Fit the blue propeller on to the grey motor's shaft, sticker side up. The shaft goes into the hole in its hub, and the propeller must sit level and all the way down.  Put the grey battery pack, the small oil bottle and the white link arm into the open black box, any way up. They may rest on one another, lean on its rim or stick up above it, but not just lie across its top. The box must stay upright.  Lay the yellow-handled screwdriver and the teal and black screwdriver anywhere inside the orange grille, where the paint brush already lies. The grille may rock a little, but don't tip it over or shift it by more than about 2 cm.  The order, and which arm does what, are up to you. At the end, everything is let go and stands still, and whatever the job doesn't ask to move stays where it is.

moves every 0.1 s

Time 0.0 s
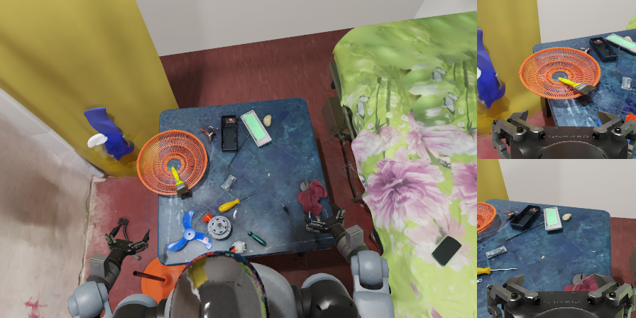C566 R567768320468557576593503536104e581720174 L404768305513559579598504481104e433732163

R491505501497502500492
R483510502493504500492
R461516506487507500475e539501524
R447522508482510499479e604478565
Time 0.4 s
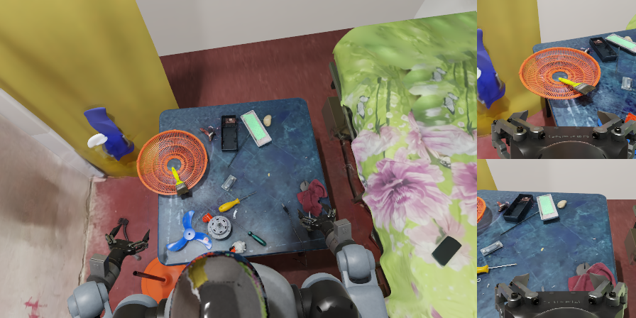C566 R563773322475565572596506527091e586722178 L404768305513559579598504481104e433732163

R432529505478509498466e618490613
R427541499471512497476e588527648
R421551493465514495465e544561670
R418559487459515492476e491587673
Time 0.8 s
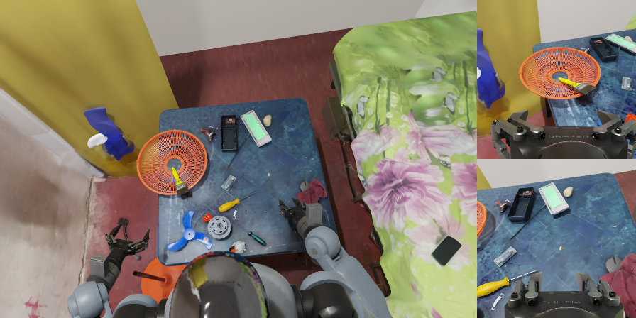C566 R542777329478572565598518513052e608727205 L404768305513559579598504481104e433732163

R416564484455514489472e505536735
R409564485452512487483e497487773
R420565483450510482490e477445780
R441570482448513476500e448436747
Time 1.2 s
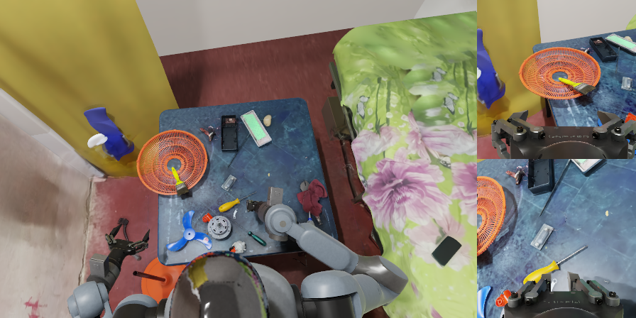C566 R508788330471585543594533498024e606741253 L404768305513559579598504481104e433732163

R465567489451515471500e431435705
R480558501458516470500e421441660
R495536516473514475500e434451607
R499517525489509485500e459470552
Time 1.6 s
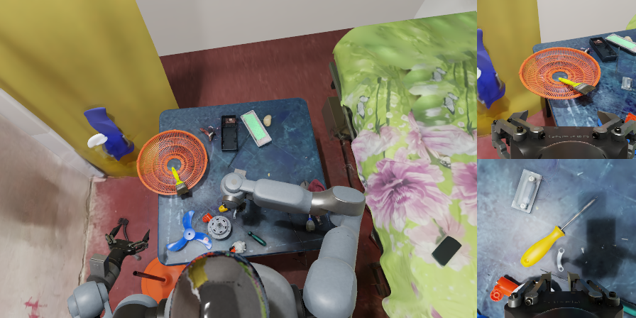C566 R492807325496600498597503474024e582727306 L404768305513559579598504481104e433732163

R501507513497504495500
R501503502
hold
hold
R502512498
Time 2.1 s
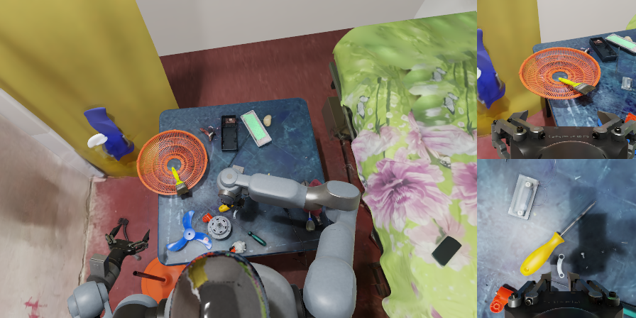C566 R491809328500600496596499471024e578725309 L404768305513559579598504481104e433732163

R503524496
R504530495
R503530496e496499503
R501520497e496494507
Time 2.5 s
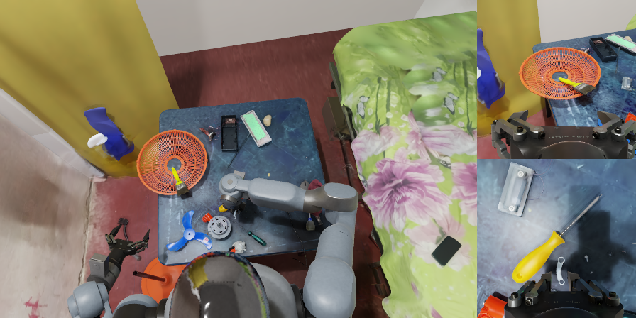C566 R492820326500600495596499471024e578726308 L404768305513559579598504481104e433732163

R502510500
R499505501
R499507500
R500505500
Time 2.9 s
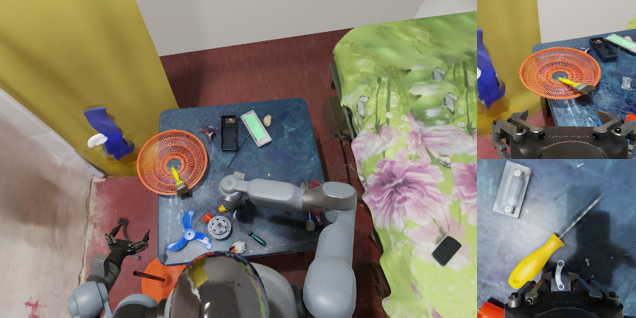C566 R492822327500600495596498471024e577725309 L404768305513559579598504481104e433732163

R500502499e498496504
R500502499e498496504
R501502499
R501502499
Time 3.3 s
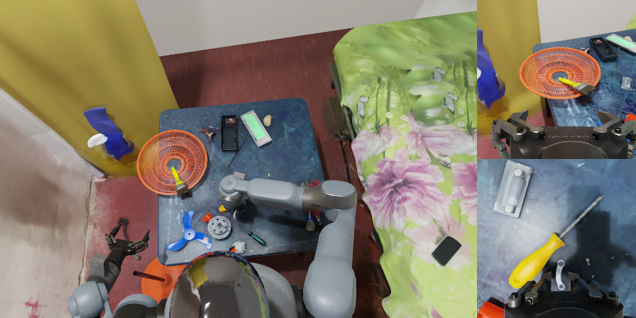C566 R492822327500600495596498471024e577724310 L404768305513559579598504481104e433732163

R501502499
R500502499
R500502499
R501502499
R501502499
R501502499
R501501499
R501502499
R501502499499500499490
R501502499499500499490
R500502499500500500493
hold
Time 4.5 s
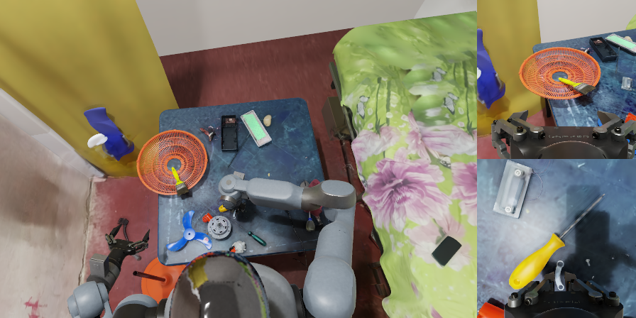C566 R492822327501600495596498471015e576724310 L404768305513559579598504481104e433732163

hold
R501501498
R501501498
R501502498
R501503498
R501503498500500500485
R501503498500500500485
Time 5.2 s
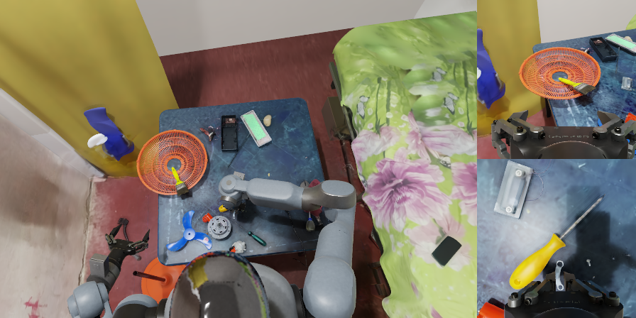C566 R492822327500600496596498471013e576724310 L404768305513559579598504481104e433732163

R501503498499500500488
R501503498499500499488
R501503498499500499488
R501495498
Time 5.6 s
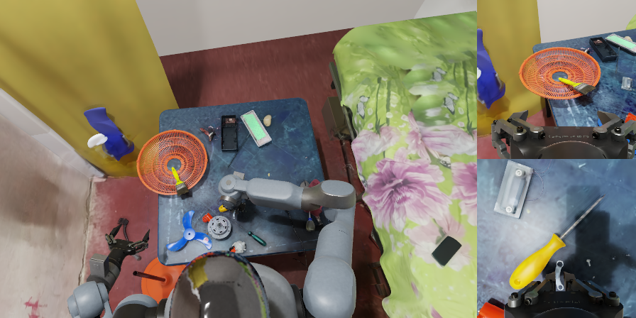C566 R492822327501600495596498471013e576724310 L404768305513559579598504481104e433732163

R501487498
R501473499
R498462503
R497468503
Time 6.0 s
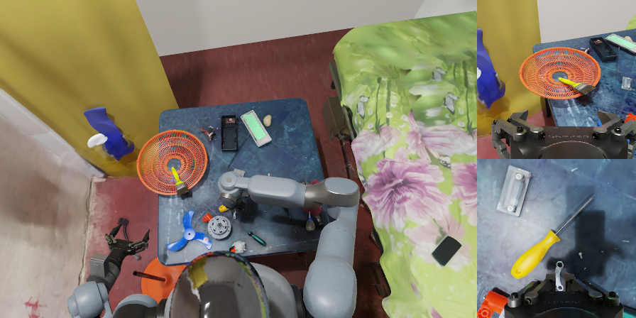C566 R493813326502600494596497471006e578721312 L404768305513559579598504481104e433732163

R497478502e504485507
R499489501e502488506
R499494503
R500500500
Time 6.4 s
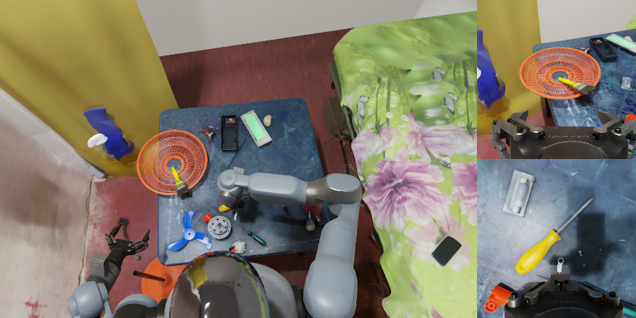C566 R493810326501600494596497471000e578718313 L404768305513559579598504481104e433732163

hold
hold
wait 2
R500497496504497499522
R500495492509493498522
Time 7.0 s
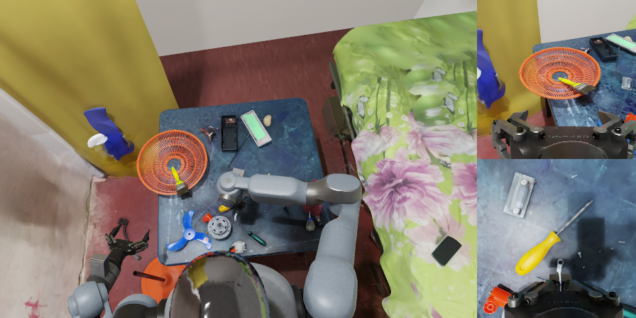C566 R493810326502600499596497473010e578717313 L404768305513559579598504481104e433732163

R498495487509492498520
R498495488507493499507e497485510
R499496493504495499500e497485509
R499497499
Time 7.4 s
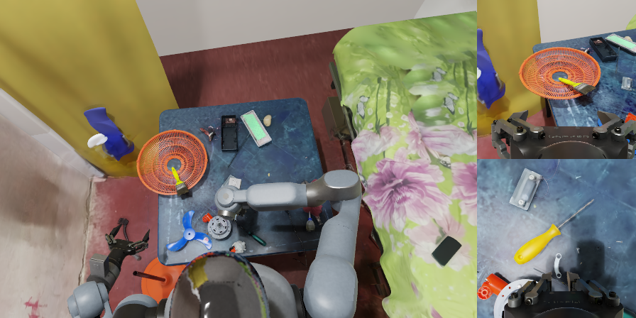C566 R493808322504600508598498481023e578714315 L404768305513559579598504481104e433732163

R498499501
hold
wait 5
R501511500
R501522501499501500500
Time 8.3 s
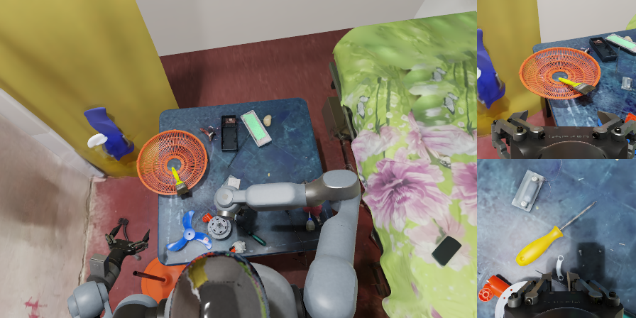C566 R492811323504600508598498481023e577714316 L404768305513559579598504481104e433732163

R502529499
R501529500
R501520499e495500502
R502512499e497495504
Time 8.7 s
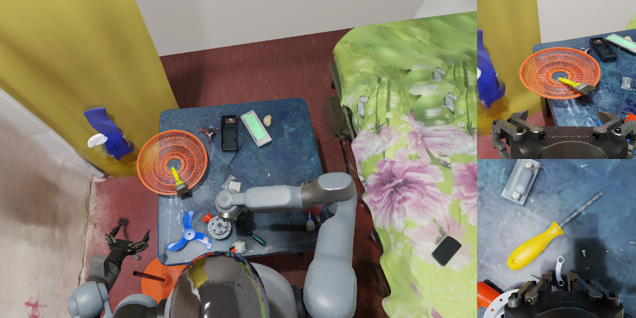C566 R493820322504600507598497481023e575717315 L404768305513559579598504481104e433732163

R501506502
R500506501
R499504499
R500502498
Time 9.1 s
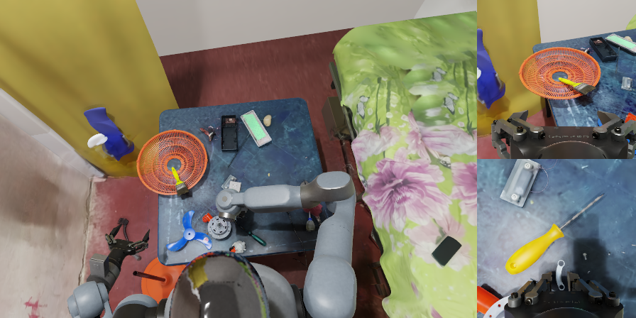C566 R493822323504600508598497480023e575717315 L404768305513559579598504481104e433732163

hold
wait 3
R500501499500500501491
R500501500500500501491
R501500499500500500493
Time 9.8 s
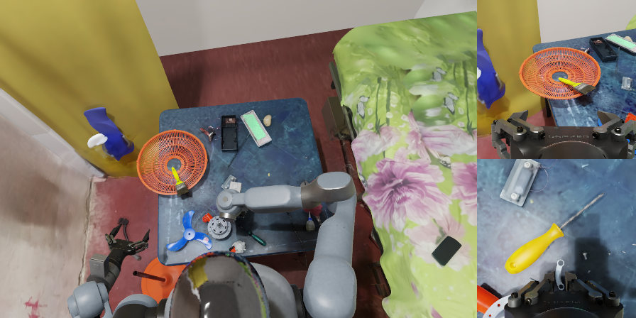C566 R493822323504600508598498480016e575717315 L404768305513559579598504481104e433732163

hold
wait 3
R500501500
R500502500
R500502501500500500486
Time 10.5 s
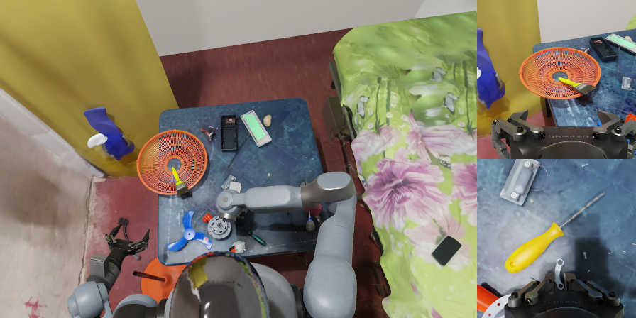C566 R493822323504600508598498480014e575717315 L404768305513559579598504481104e433732163

R500502501500500500486
R500501500500500500488
R500501500500500500488
R500501500500500500488
R500494500
R500486500
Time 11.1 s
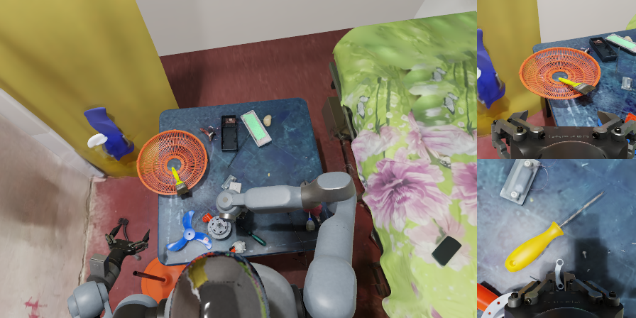C566 R493822322504600507598498481013e575717315 L404768305513559579598504481104e433732163

R500472502
R499463503
R498470503
R498481501
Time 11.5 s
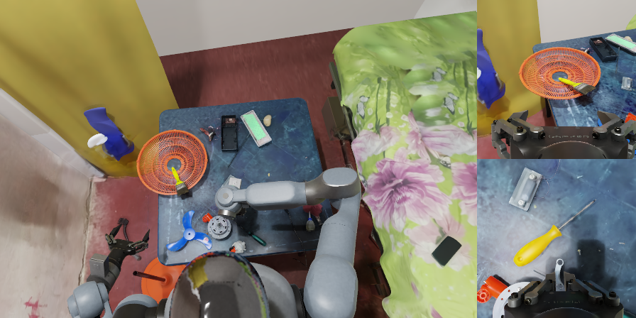C566 R493810322504600507598498481013e577712317 L404768305513559579598504481104e433732163

R500492501e499490505
R499496502e498492505
R500499502
hold
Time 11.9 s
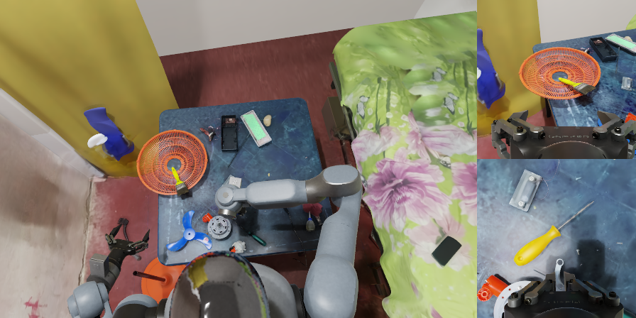C566 R493809323504600508598498481013e577709318 L404768305513559579598504481104e433732163

hold
R499498512502499500490
R498498524503499501490
R497498548505497502490
R497497565507496502490
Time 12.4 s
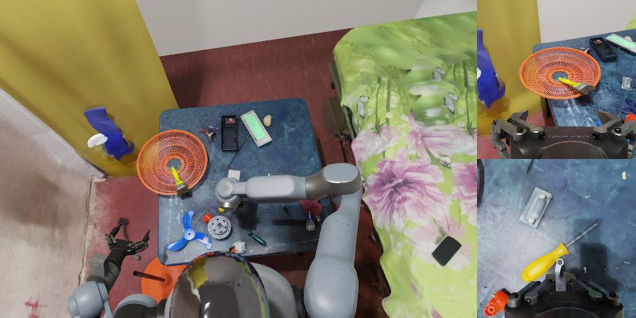C566 R492808331501599511599500485013e577708319 L404768305513559579598504481104e433732163

R498496575509497502490
R497496575509496502490
R498497575509496502490e492503502
R498496575509497502490e490507501
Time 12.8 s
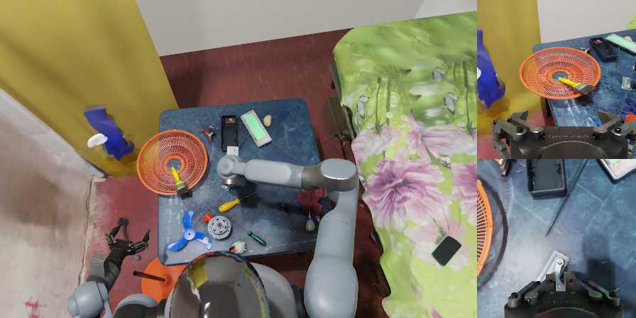C566 R488806365495597525600506494013e573706321 L404768305513559579598504481104e433732163

R499498572507497502490
R499498572507496502490
R500496576509497502490e480504504
R501496576509497502490e477507504
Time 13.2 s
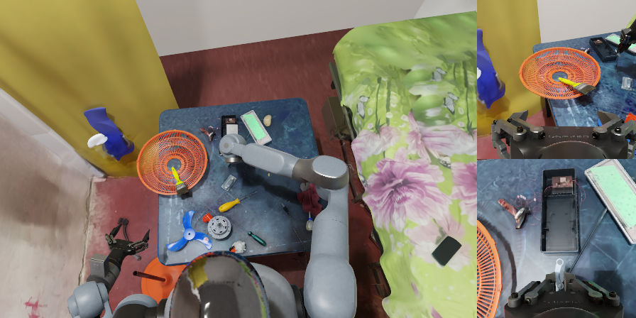C566 R486805391490593534599510501013e567706322 L404768305513559579598504481104e433732163

R501500566507498502490
R503500560506498501490
R504507544504499501490
R506514531503500500490
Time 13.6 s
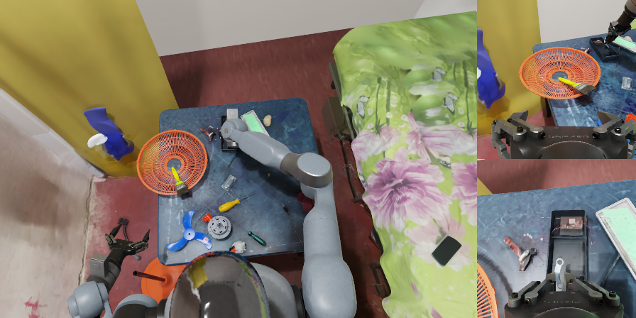C566 R483805413484590542599514507013e556707324 L404768305513559579598504481104e433732163

R507528515
R505536505
R505530500
R506520501
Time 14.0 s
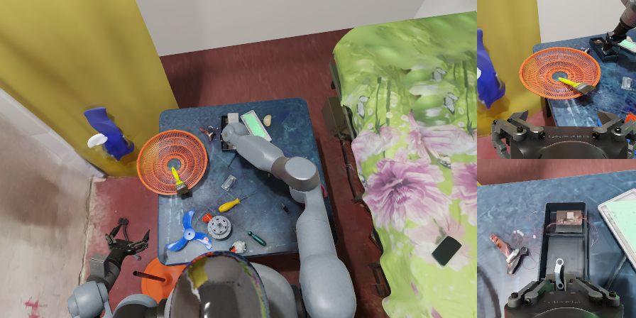C566 R484817417485589542599513508013e548712323 L404768305513559579598504481104e433732163

R504508502500501500514
R502504501500501500513
R501501501500500500511
hold
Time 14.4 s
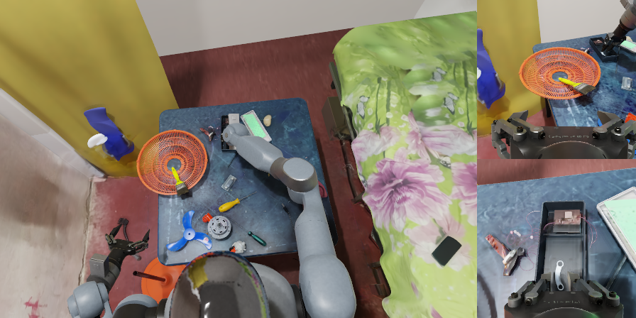C566 R484818417485589542599513507024e547713322 L404768305513559579598504481104e433732163

hold
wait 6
R500487500
R500474500
R498463496501502501500
